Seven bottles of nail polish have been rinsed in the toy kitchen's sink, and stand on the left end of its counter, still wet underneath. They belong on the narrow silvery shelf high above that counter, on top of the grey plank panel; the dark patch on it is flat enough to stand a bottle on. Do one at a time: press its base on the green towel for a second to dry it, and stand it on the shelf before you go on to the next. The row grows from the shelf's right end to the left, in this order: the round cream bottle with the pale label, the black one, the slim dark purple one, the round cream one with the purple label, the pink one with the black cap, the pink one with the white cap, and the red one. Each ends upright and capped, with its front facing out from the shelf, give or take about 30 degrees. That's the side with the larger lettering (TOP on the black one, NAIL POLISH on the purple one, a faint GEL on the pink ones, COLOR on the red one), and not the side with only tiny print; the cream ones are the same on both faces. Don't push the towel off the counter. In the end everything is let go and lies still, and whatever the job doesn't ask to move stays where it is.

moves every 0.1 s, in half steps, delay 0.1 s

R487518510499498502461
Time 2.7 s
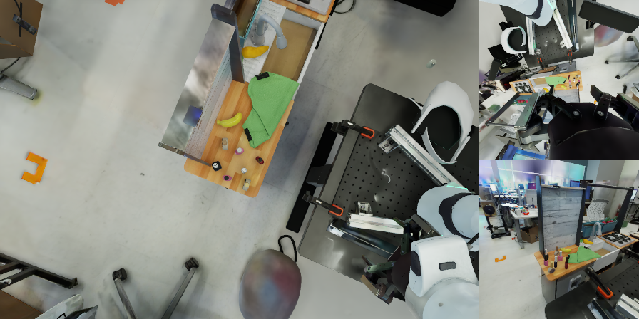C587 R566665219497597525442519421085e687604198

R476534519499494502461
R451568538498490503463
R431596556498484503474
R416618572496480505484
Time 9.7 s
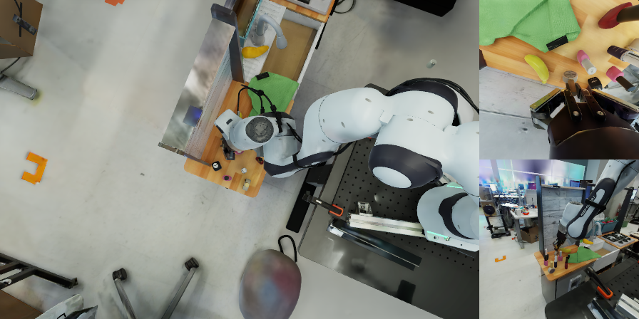C587 R485801278469595500500500400016e581660269

R501498498498500499484
R502498497498498499484
hold
hold
hold
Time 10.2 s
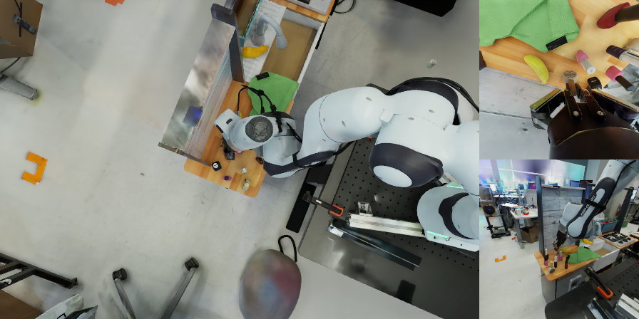C587 R485801278469595499500499400016e581660269

hold
R507478498
R512456497
R517414500
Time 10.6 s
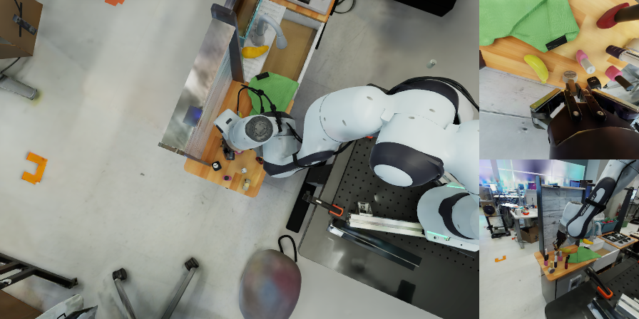C587 R485800278469595499500499400016e582657269

R522378507
R556394535501520498490
R594424561502540497490
R628468579501556496490
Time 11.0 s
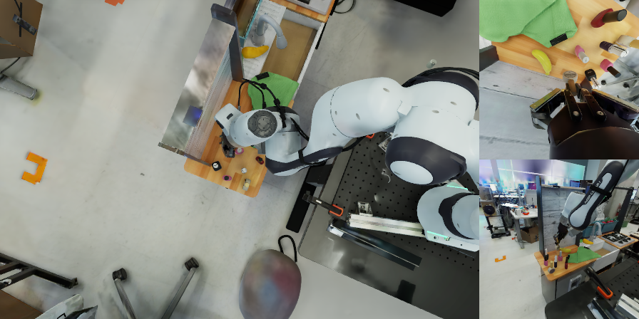C587 R488786282469595501495499400016e585648270

R641496586501564498490
R620524570502556501490
R592542554500546503490
R550550527501530506490
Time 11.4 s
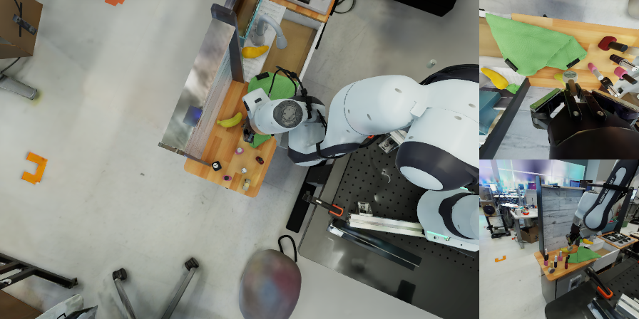C587 R508790295473596509469501405016e586641268

R517558510501520506490
R500554500501512506490
R492548497501508506490
R489538502502506507490
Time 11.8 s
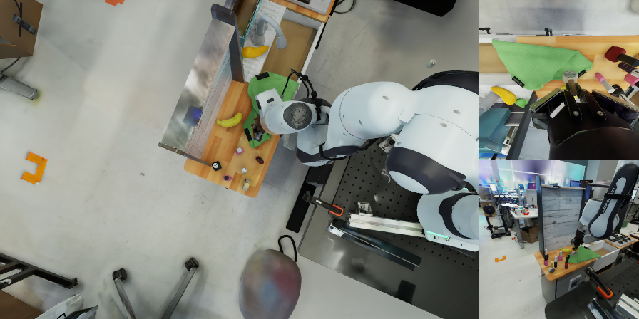C587 R513797294475596510463500407016e584644266

R488532506504506508490
R487522510504506508490
R486514509502504507490
R486514509504504505490
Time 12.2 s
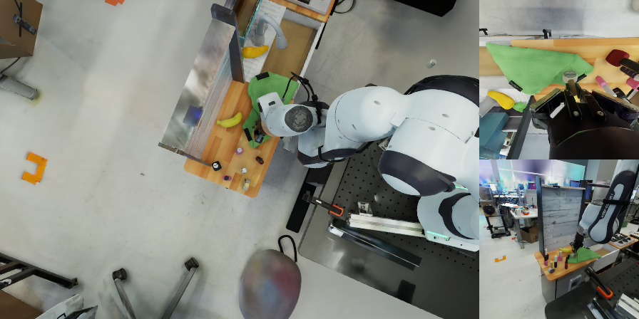C587 R514800294474596510463500407016e582647266

R486514509504504505490
R486514509504504505490
R486514509504504505490
R487514508502504504490
R491512506
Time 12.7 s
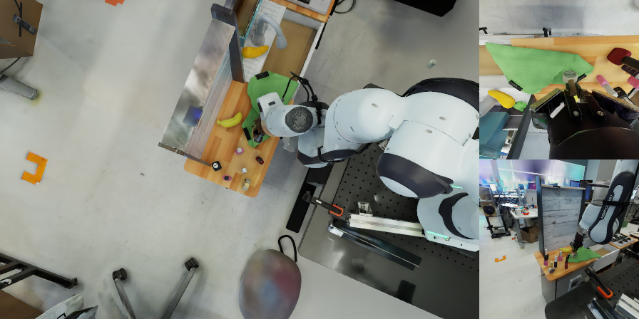C587 R513800295472595512462500407016e582648265

R494512505
R495512504
R495512504
R496512502
R496512502
R496512502
R496512502
R496512502
R496512502
R496512502
R502490501
R507468498
R506424509
R504380518
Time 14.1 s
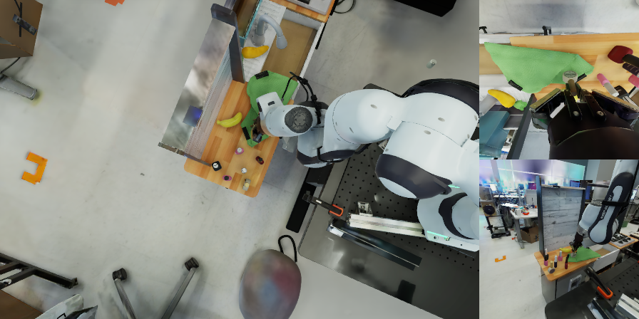C587 R512799295472595512462500408016e583645265

R503336532
R507312540
R511300546
R515302546501494496490
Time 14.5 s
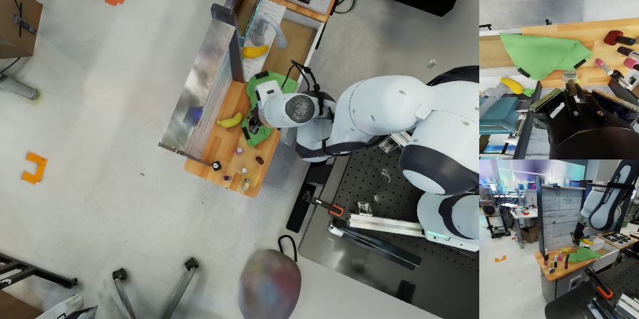C587 R508778302470595513458499409016e591633268

R516308545501492496490
R516314542502492497490
R514320541501492498490
R510322540501494498490
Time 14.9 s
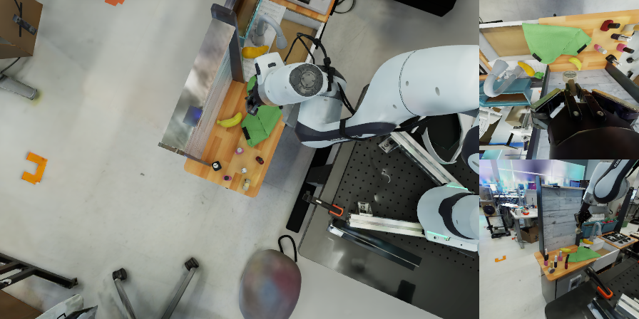C587 R506751312469594513458499409016e605619270

R510324540503494500490
R506324542504494498490
R503322542504494498490
R500320540504494498490
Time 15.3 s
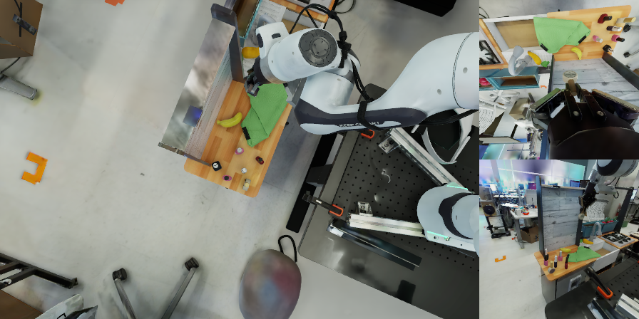C587 R505727320467593513458498409016e615609267

R500316533504492498490
R502316524504492498490
R506318512502494497490
R508322503502494497490
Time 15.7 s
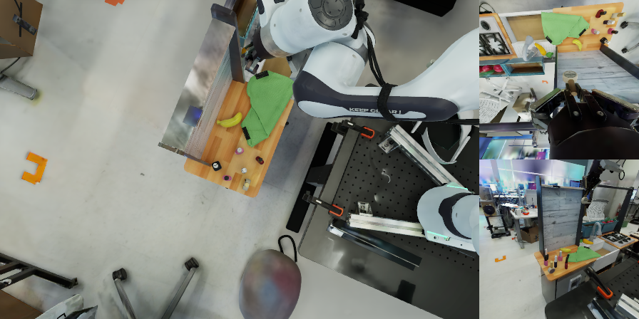C587 R503701325466593514459498409016e621603261

R500342503501494496490
R492360504501494496490
R470404513501494496490
R450440523501494498490
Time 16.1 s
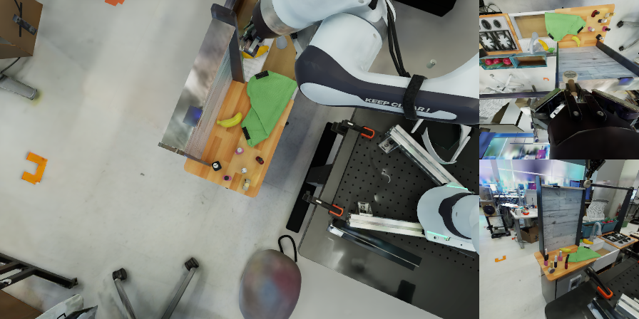C587 R501680326467593515459499409016e622600257

R433474530500494497490
R424498538
R434512541
R446516539
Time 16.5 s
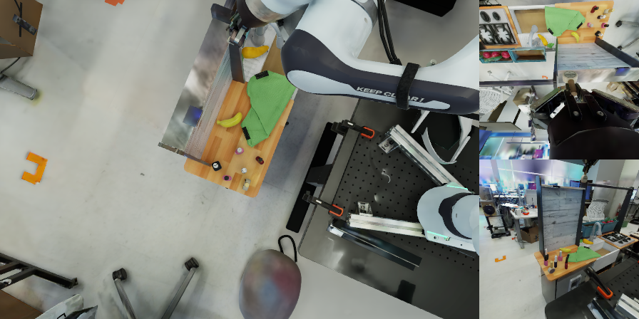C587 R492678329466593513461499408016e618604261

R466518532
R482516524
R494510518
R499504514
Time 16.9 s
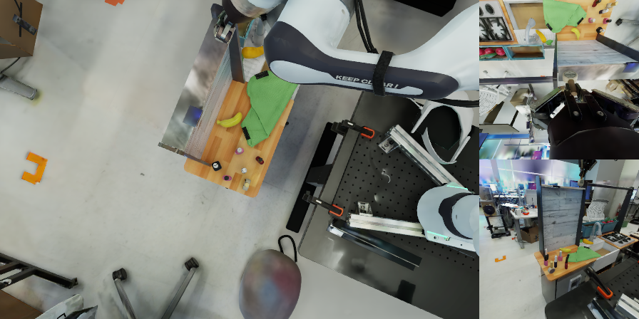C587 R488683331466593511462497408016e614609266

R500500510
R500500510506502499490
R500502510506502499490
R500506510506502499490
R500506510506502499490
R500506510506502499490
R500506510506502499490
R501506508506502499490
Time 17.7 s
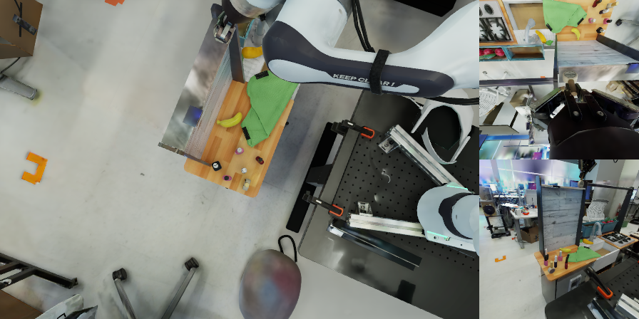C587 R488684332466593512462498408016e614610266

R501506506
R502506504
R502506504
R503506502
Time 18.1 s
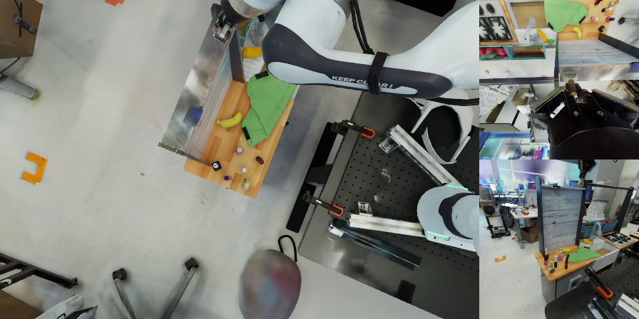C587 R487684333466593513461499408016e613610266

R503506502
R503506502
R504506501501500498514
R504506501501500498513
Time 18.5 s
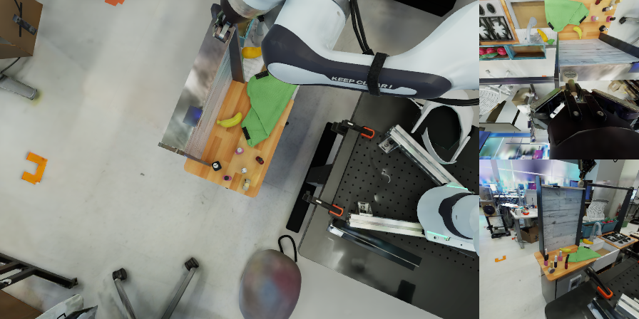C587 R487684333466593514461500408016e613610266

R504506501501500498513
R503500500500500500505
R500492497
R498486496
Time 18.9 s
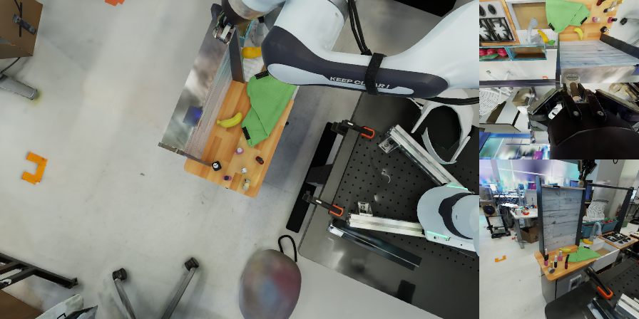C587 R488686333467593514461500408029e613611267

R501486496
R501486496
R501488496
R501492496
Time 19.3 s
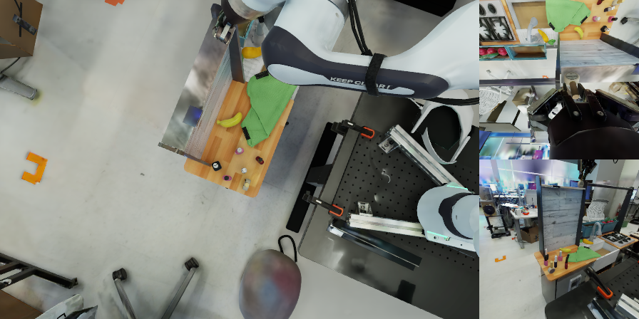C587 R488685333467593515461500408029e613610266

R501496496
R521492488
R540486480
R567484448497498498500
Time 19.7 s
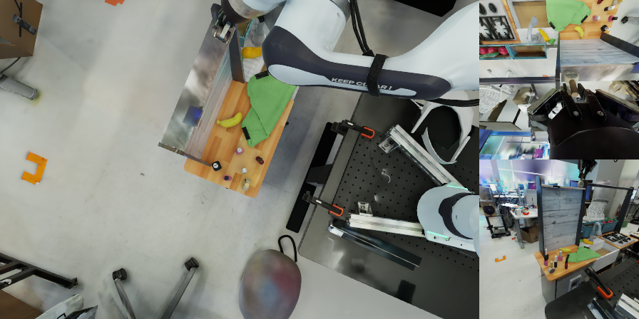C587 R488683333467593515461500408029e615608264

R590484417497494498500
R592506384500488497500
R589532364502484497500
R563576367505482496500
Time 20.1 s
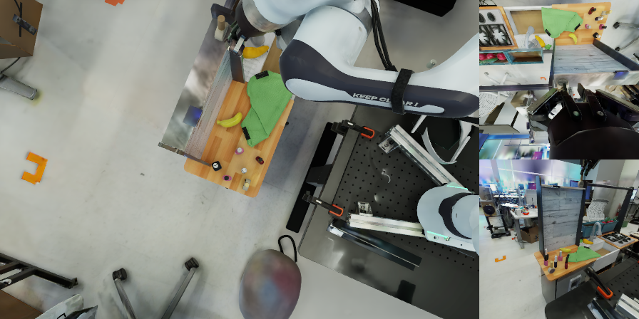C587 R496682319466594511463498407029e620602257

R536612379505482496500
R512634394504482498500
R492642404501482498500
R479640412503482500500
